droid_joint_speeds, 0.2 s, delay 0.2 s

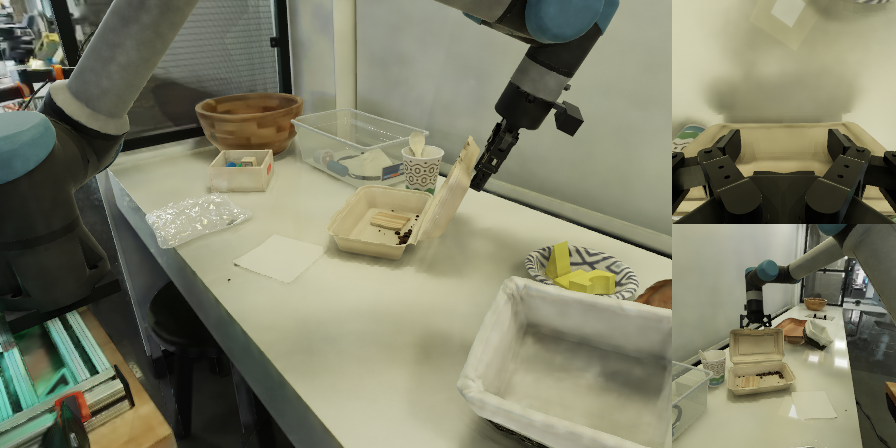R joints -222 -48 68 -88 -82 20, 598 -313 136, -18 36 -92, -90 -45 0, 76. Camera -61 -685 417, 59 67 -45, 74 -68 -3

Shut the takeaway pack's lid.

[0.05, -0.19, 0.25, -0.19, -0.04, 0.07, 0.11]
